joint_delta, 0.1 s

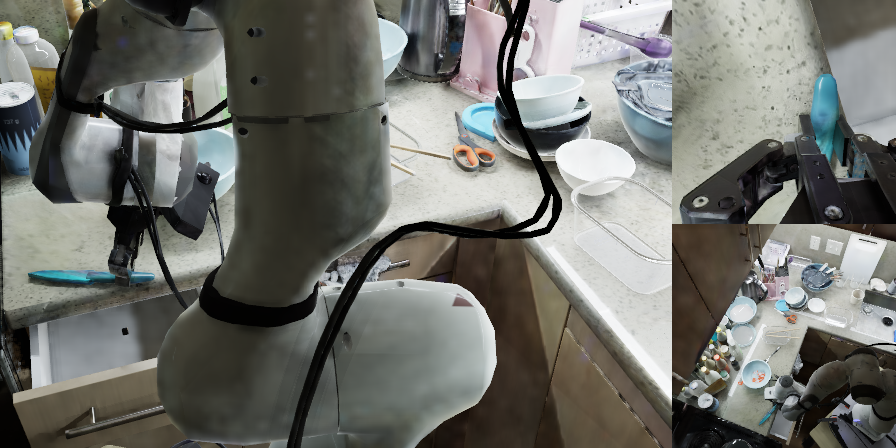R joints 19 23 23 -137 17 166 -73, 380 374 15, -3 25 -97, -99 -12 0, 20. Camera -387 -75 784, 76 14 -63, 18 -98 0

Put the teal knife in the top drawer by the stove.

R495482504499503483500480
